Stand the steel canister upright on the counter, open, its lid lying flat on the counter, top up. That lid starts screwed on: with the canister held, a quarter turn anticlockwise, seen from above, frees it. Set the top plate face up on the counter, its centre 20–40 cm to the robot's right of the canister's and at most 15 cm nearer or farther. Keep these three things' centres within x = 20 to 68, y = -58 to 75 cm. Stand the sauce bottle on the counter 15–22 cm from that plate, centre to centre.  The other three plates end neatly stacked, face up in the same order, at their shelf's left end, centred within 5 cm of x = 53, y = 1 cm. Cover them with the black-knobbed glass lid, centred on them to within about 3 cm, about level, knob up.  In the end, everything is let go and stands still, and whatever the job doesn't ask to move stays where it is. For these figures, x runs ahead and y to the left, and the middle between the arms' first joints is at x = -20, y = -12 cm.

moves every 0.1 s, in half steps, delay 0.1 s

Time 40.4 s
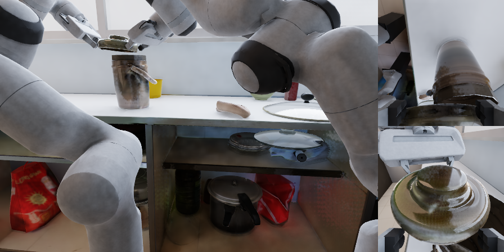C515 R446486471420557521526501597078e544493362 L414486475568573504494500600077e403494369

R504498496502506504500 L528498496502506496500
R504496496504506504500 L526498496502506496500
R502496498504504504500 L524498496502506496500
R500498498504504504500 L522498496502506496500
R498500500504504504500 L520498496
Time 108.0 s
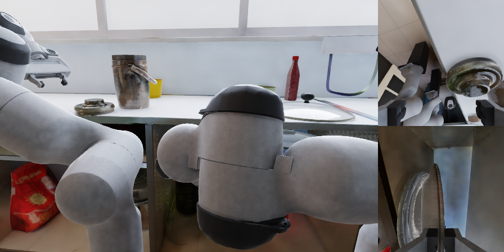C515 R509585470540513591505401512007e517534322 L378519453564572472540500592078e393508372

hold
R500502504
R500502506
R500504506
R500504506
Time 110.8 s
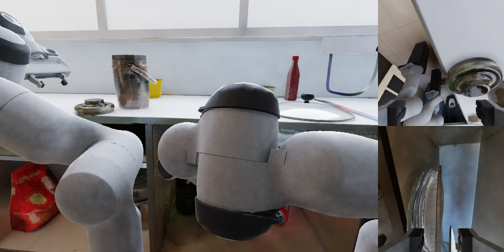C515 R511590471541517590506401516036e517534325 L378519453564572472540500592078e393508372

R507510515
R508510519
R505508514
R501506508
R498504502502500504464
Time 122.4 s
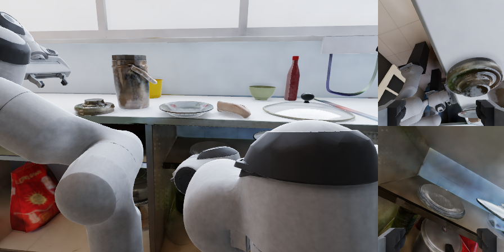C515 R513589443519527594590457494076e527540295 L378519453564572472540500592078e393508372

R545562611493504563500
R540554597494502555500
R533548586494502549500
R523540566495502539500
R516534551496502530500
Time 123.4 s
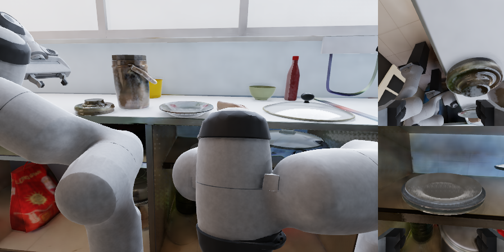C515 R522601463506540592600497495076e516543324 L378519453564572472540500592078e393508372

R507510512500504506500
R507508512
R507506512
R503504508
R500502504
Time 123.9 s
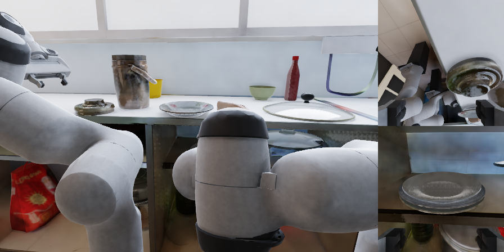C515 R523602464506540591600500493076e515543325 L378519453564572472540500592078e393508372

hold
hold
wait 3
R503504512
R504510526
R505518542502498500500
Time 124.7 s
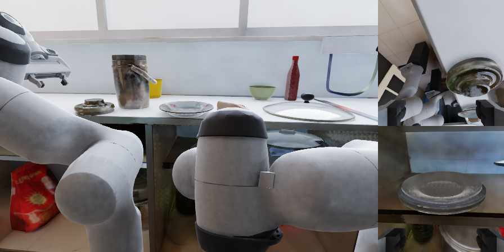C515 R522603465506540591600500493076e515543327 L378519453564572472540500592078e393508372

R506524556
R504522554
R504516550
R497510540
R493504537
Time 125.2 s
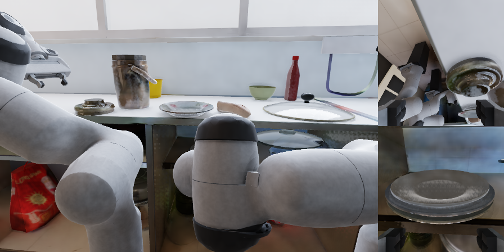C515 R524606472506540591600500493076e514547334 L378519453564572472540500592078e393508372

R489502533
R489500535
R489500537
R489498539
R489494543
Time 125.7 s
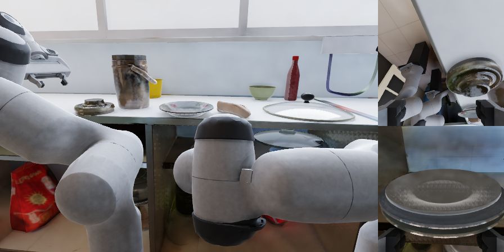C515 R523607477505540591600501494076e514548339 L378519453564572472540500592078e393508372

R487492545e503490540
R487490545
R488490547
R486490555
R483490566
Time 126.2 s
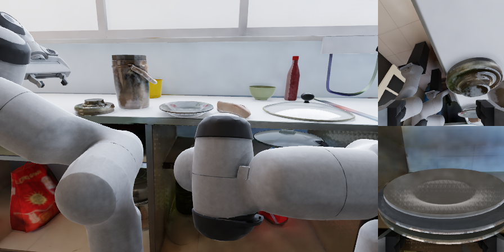C515 R522608480504540592600502494077e514548341 L378519453564572472540500592078e393508372

R480490576
R478490584
R475490592
R474490602
R470490611
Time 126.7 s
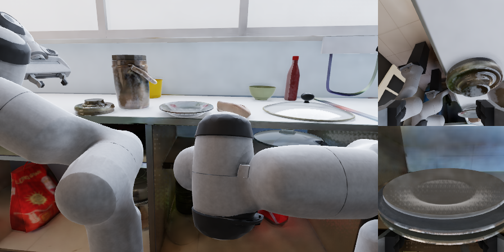C515 R522608480506540591600502493078e514548341 L378519453564572472540500592078e393508372

R469490621
R468490629502496496500
R464490637502496496500
R461490647502496496500
R460490656502494496500
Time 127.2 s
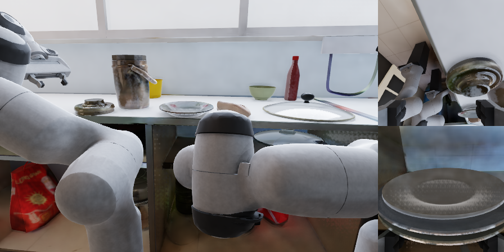C515 R522608480507541591600502492078e514547341 L378519453564572472540500592078e393508372

R460488656502494496500
R460488656504494496500
R460488656504494496500
R460488656504494496500
R460488656504494496500
R460488656504494496500
R460488656504494496500
R460488656504494496500
R460488656504494496500
R460488654504494496500
R460488654504494496500
R460488654504494496500
R460488654504494496500
R500500500500500500500
hold
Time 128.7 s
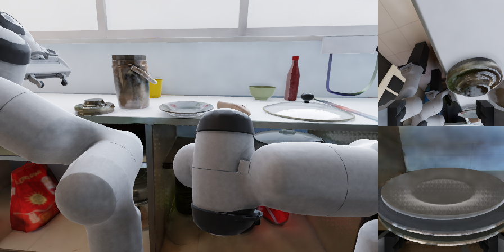C515 R522608480507541591600502491078e515546342 L378519453564572472540500592078e393508372

R503500490
R503500490
R503500492
R502492502501494492500
R501486514503490488500
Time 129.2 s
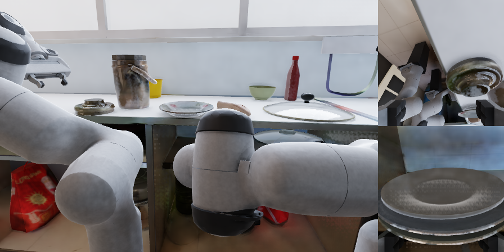C515 R522608480507541591600503491078e515546342 L378519453564572472540500592078e393508372

R500486524503492490500
R499486534503494490500
R495484544503494492500
R494484553503494492500
R491486563503496492500
R487486571503496492500
R486486581503496492500
R483486590503496492500
R482486600503496492500
R478486608503496492500
R475486618503496492500
R474486628503496492500e517500611
R470486637503496492500
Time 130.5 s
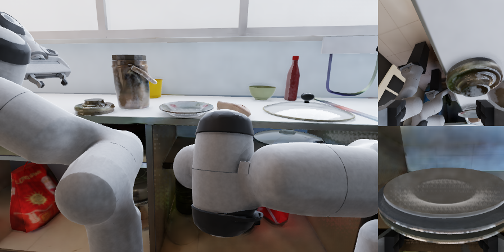C515 R522608480506541591600502493078e515547342 L378519453564572472540500592078e393508372

R469484645504496494500
R469484645502494496500
R469484645502494496500
R469484645504494496500
R469484645504494496500
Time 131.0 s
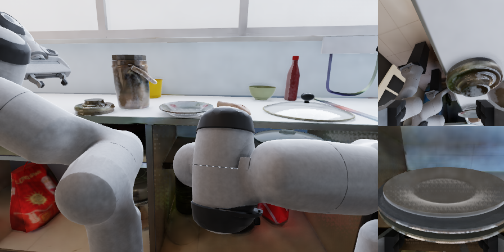C515 R521608480507541591600500492078e515545342 L378519453564572472540500592078e393508372

R469484645504494496500
R469484645504494496500
R469484645504494496500
R469484645504494496500
R469484645504494496500
R469484645506494496500
R469484645506494496500
R469484645506494496500
R469484645506494496500
R500500500500500500500
hold
R503500490
R503500490
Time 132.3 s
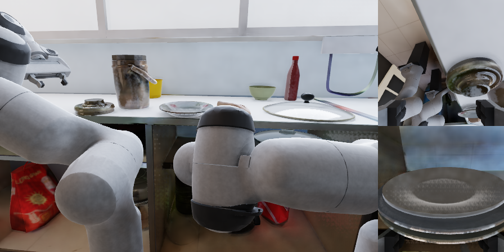C515 R522608480507541591600502492078e515545342 L378519453564572472540500592078e393508372

R503500490
R503500490
R500500478
R499500464
R500494452
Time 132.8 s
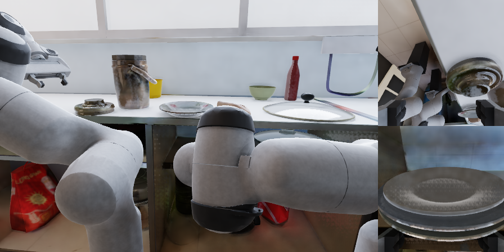C515 R522608479507541591600501492078e515545341 L378519453564572472540500592078e393508372

R500488446
R504476448504500496500
R508468451506500496500
R512466471506500496500
R513468491506500496500
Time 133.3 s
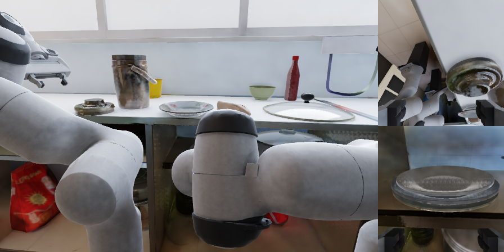C515 R521608471506540591600500493078e514545334 L378519453564572472540500592078e393508372

R511472513506500496500
R510476529
R507480536
R505486540
R497488542
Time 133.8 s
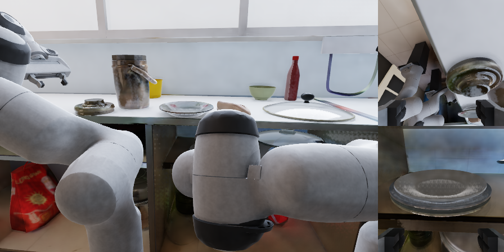C515 R523606471507539592600499492078e515545333 L378519453564572472540500592078e393508372

R491488545
R489488543
R487488543
R487490543
R487490543
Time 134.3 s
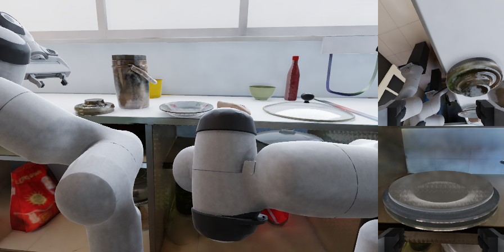C515 R523606476507539592600500492078e514545338 L378519453564572472540500592078e393508372

R489490545
R488492547
R486494549
R486494551
R486496551
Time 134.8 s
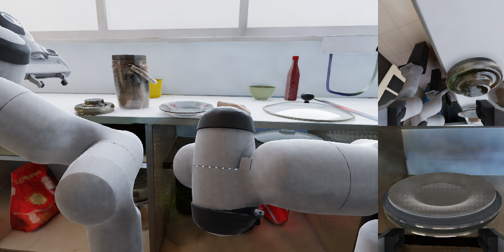C515 R522605480507538592600501493078e515545341 L378519453564572472540500592078e393508372

R486498551
R486498551500500494500
R486500549500500494500
R486502549500500494500
R486502549500500494500
